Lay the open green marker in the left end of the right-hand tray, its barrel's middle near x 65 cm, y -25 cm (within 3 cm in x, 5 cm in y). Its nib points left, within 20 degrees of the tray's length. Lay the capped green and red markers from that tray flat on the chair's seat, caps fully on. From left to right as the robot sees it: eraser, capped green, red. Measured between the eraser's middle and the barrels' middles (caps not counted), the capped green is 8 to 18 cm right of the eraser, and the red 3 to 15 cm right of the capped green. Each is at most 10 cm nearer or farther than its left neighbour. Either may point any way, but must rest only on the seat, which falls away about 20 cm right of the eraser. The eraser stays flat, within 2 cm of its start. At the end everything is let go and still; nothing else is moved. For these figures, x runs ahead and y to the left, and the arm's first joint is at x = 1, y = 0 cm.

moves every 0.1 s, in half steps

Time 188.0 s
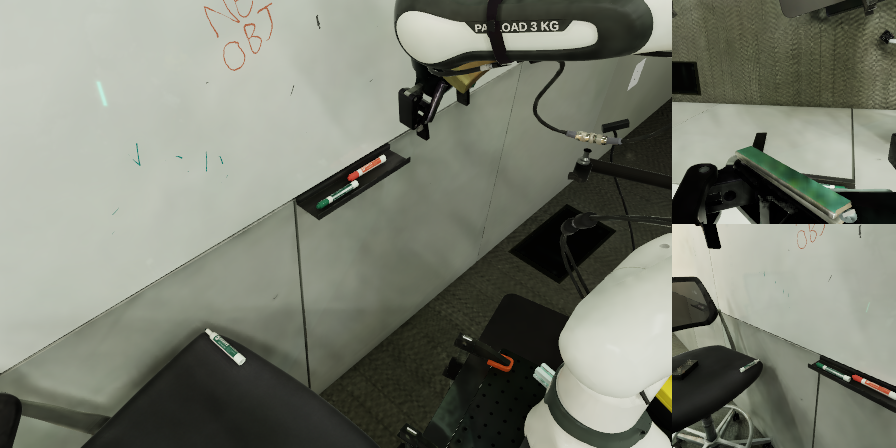C545 R541632436522596516426527438085e601557334

R492512510502508504460
R486524518504516508460
R473550539508532514460
R463572553509544520460
R452598571509558528467
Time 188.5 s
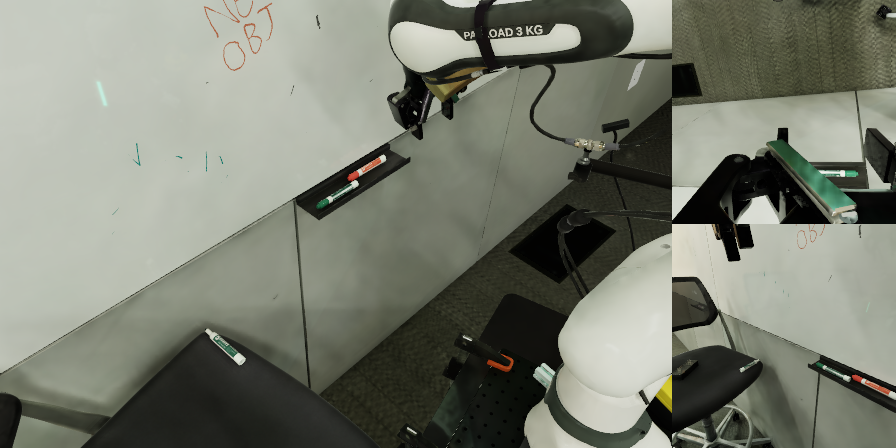C545 R536638442517597518417524450051e598556337

R444614584511570534476
R438624594509578536485
R437628596507582538494
R435628598505582538500
R435626600503582538500
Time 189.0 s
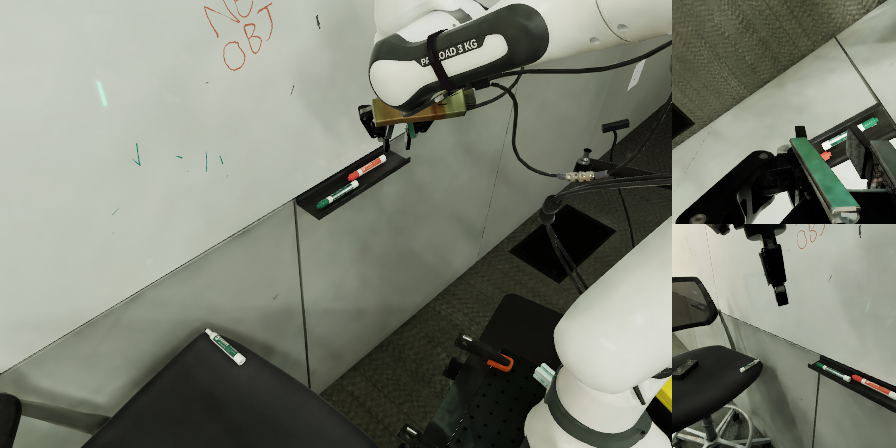C545 R524660458503598519400504496031e585554353

R433624602501584538500
R431622606499584538500
R429622610495584538500
R427624612493582540500
R427624614491578538500
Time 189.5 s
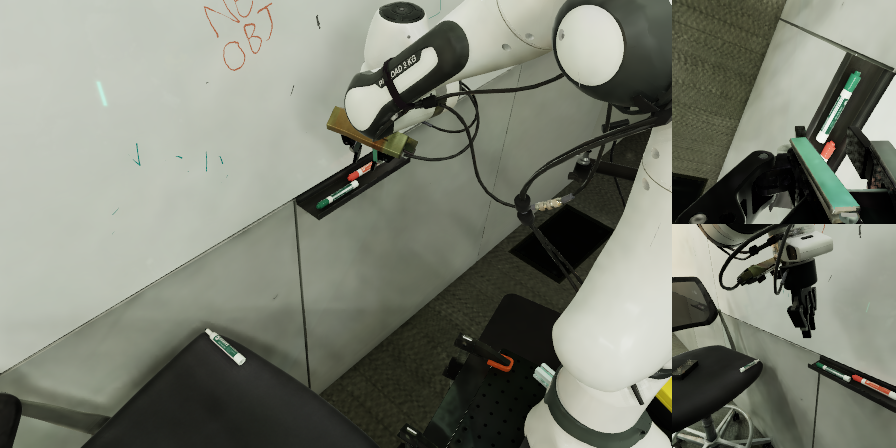C545 R511683475488597521413480545031e570560375

R427626614491574534500
R433614606493556526500
R437604596494540518500
R448580575496524512500
R458558561496514508500
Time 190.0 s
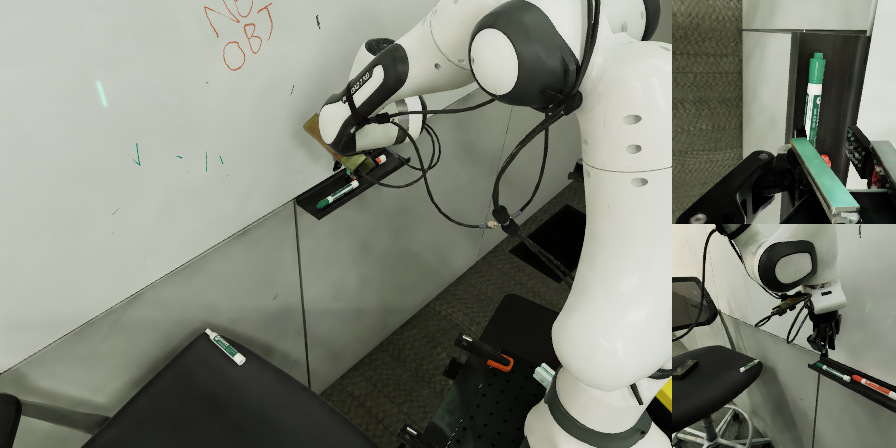C545 R501703491482596522432472568031e558573393

R471532541498510506500
R483512524498508506500
R490502512498506504500
R494496506498506504500
R496498502498504504500
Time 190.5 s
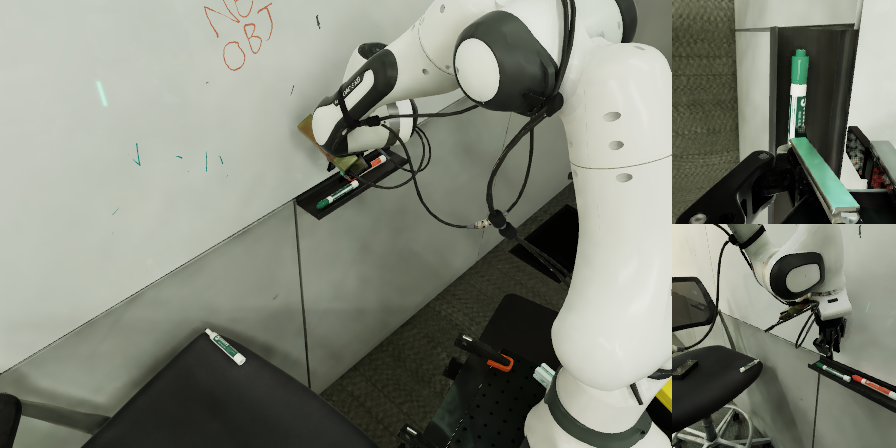C545 R499706495481596522434471569031e556578397

R498500500498504504500
hold
hold
hold
hold
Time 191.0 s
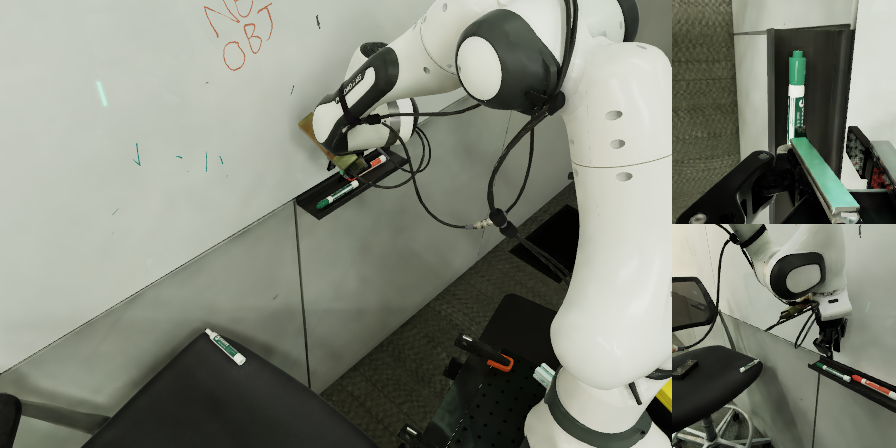C545 R499706495480595522435470570031e556578398

hold
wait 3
R498528506
R498552508500502500500
R498560512
R496560512
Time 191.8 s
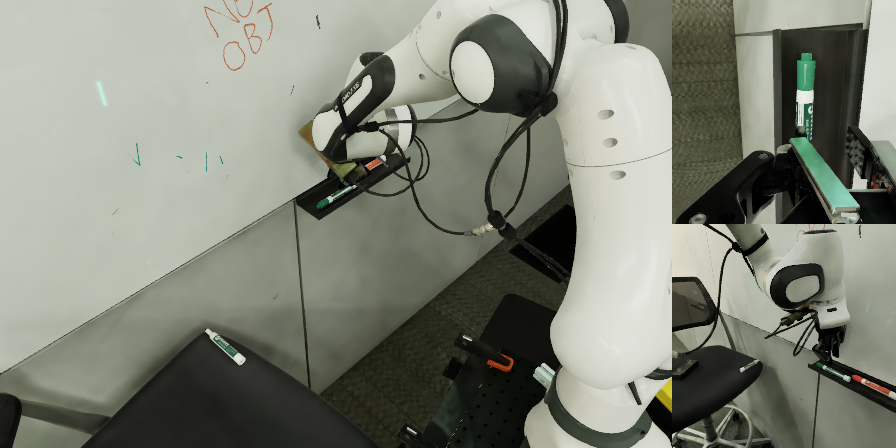C545 R499712495480596521436471571031e555580400

R496550512
R494538510
R496530508
R496524508
R496520506
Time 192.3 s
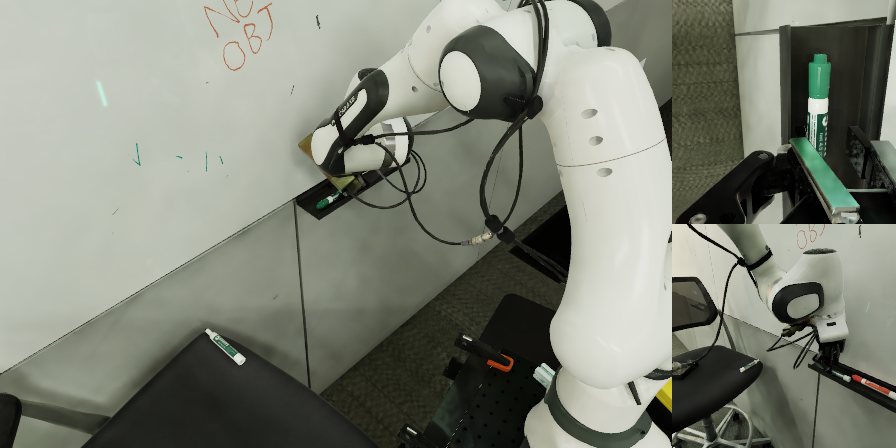C545 R498719496480596522437471572031e553585404

R494518508
R494520508
R496518508
R494518508
R494518510
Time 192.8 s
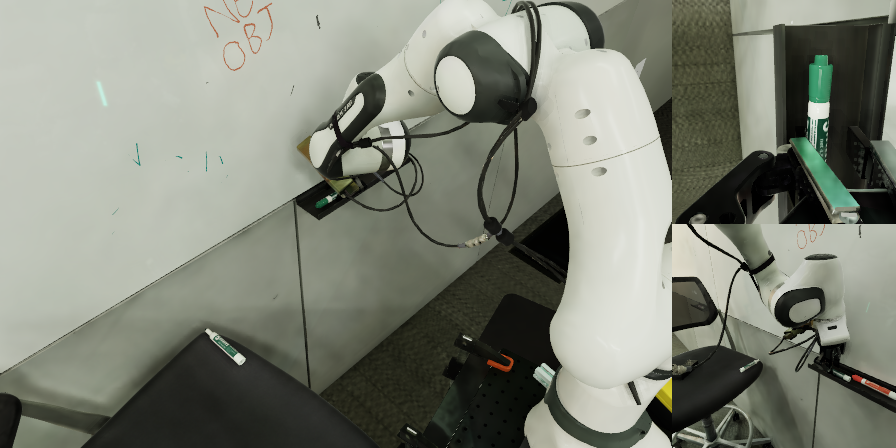C545 R497721497480595522437470572031e552587405

R494512508
R496514506
R498516502
R500516500
R500516498
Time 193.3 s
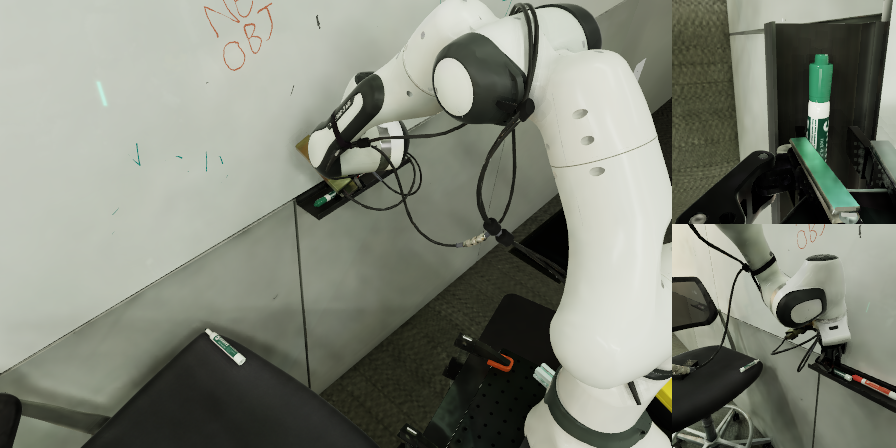C545 R497721498480595523437470572031e552588406

R500516498
R500516498
R500516498
R502516498
R502516496
R502516496
R506516492500498498490
R510518488498498498490
R514518484498498498492
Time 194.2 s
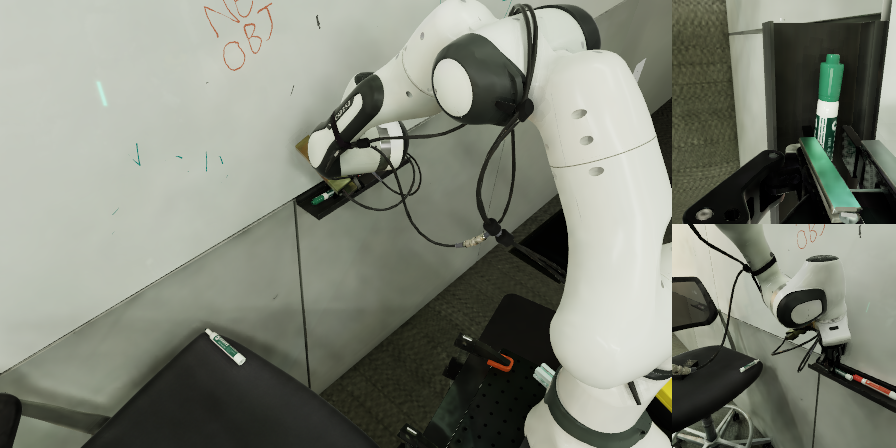C545 R496722498480595523438469572021e552588406

R512518484
R512520484
R512520484498496498479
R512520484498496498479
R512520486498496498481
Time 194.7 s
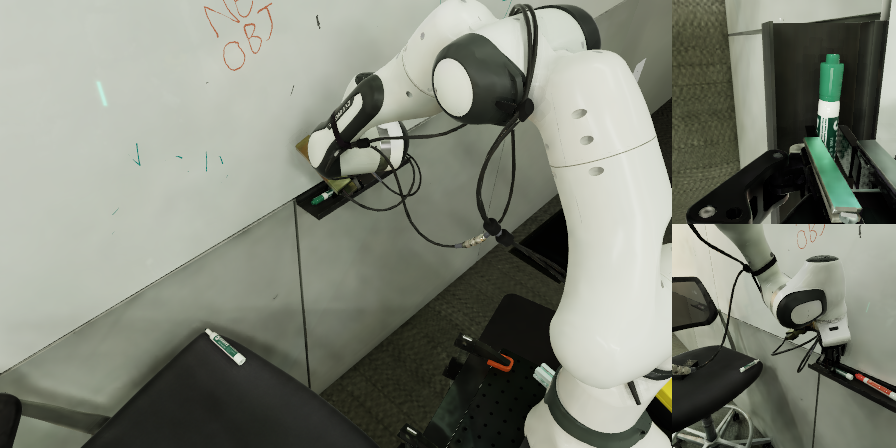C545 R496722498479595523438469572017e552588406

R512520484498496496484
R512518484498496496484
R512518484498496496484
R512518484
R512518484
R512518484
R512518484
R512518484
R512518484
R512518484
R512518484
R512518484
R512518484
R512518484
R512518484
R514500484
R516482482
R519444477498498498490
R523404473
R519366445500490496490
R516338416500482492490
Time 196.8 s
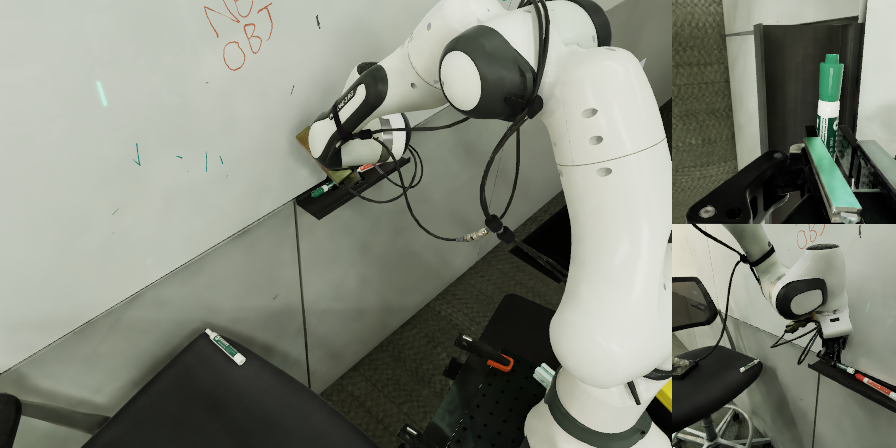C545 R496713498478595523437468571017e553584402

R500378366500464486490
R487430326501450478490
R481484302501440474490
R479518298501436472490
R477528309503434474490
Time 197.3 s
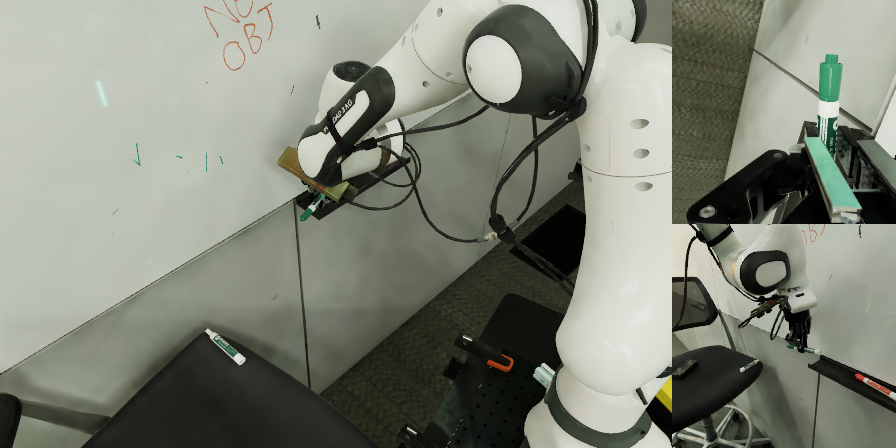C545 R488707469483597516416477548017e554572388

R477526321505432478490
R475520329505432480490
R473516331506432482490
R470514333506430484490
R468514335504430486490
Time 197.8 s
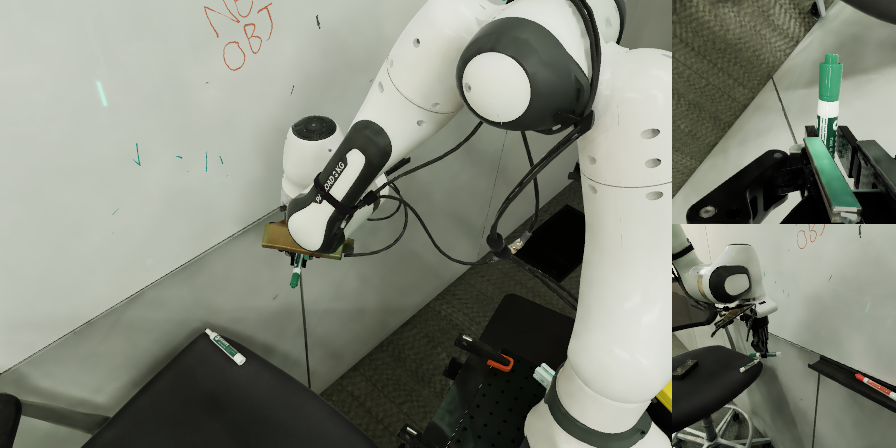C545 R478717435489599510401488509017e549571381

R468514337504430486490
R468516339504430486490
R466520341502430486490
R464526343500430486490
R464532345500430486490
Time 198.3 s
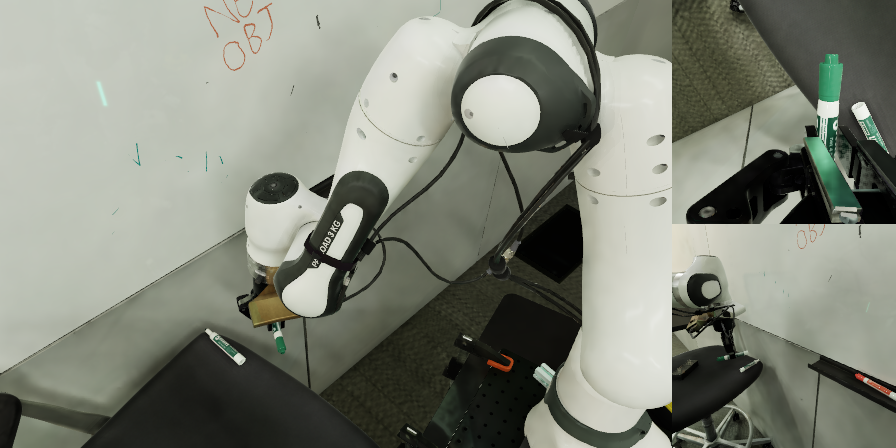C545 R468723402493600504406495467017e543572374

R464534349500430486490
R460540357500432486490
R456542363498432488490
R459552387500442490490
R464562409500450492490
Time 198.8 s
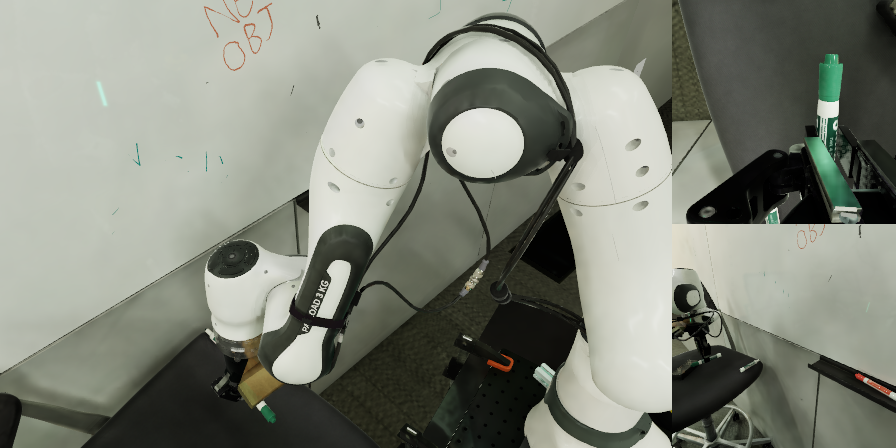C545 R461732372498600498425497434017e533578370

R477580449502464492490
R485594478504474494490
R490588502504484496490
R490578514506488500490
R490556518506492502490
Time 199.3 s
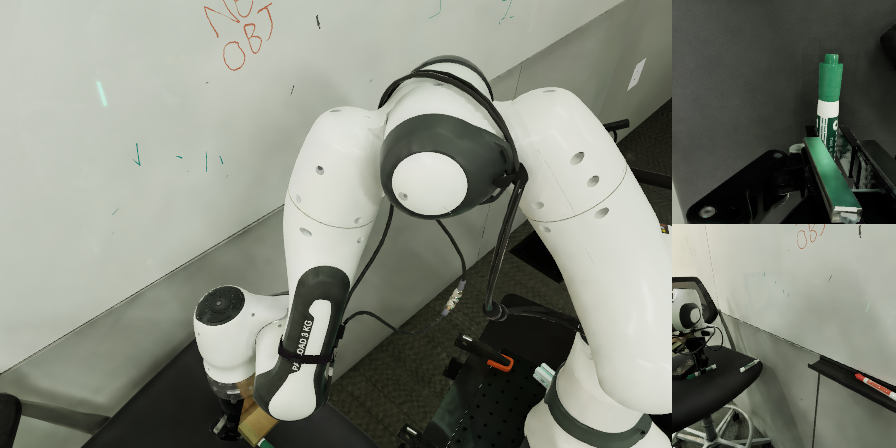C545 R459748365502600496432498427017e524589371

R490536516508492502490
R490522514508492502490
R490516512508492502490
R494514512506492502490
R496514512506494502490
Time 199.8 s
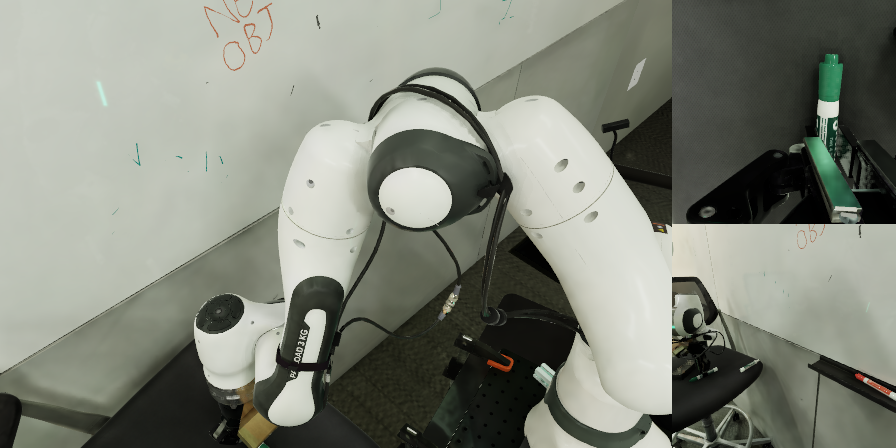C545 R458752366502600497433499426017e521593371

R498512512506494502490
R498512512506494502490
R498512512506494502490
R498512512506494502490
R498512512506494502490
R500512512506494502490
R500506512506494502518
R500500512506494502518
R500484512506494502518
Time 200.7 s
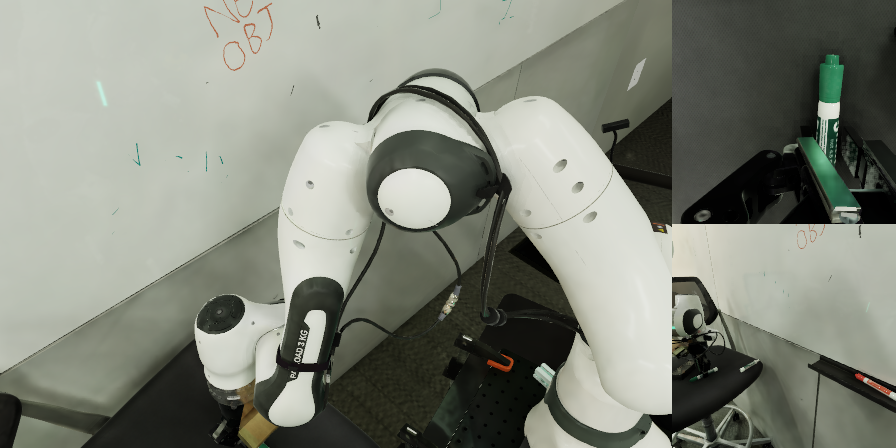C545 R458752366501600497433498426028e521592371

R498466512506494502511
R498430512506494502500
R500396512506494502500
R499368534506494500500
R503350556506494498500
